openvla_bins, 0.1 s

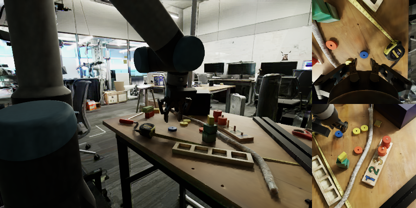R 70 57 655, -4 88 48, -98 6 -19, 45. Camera 250, -2 -98 -21

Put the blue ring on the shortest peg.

128 129 128 128 128 128 135
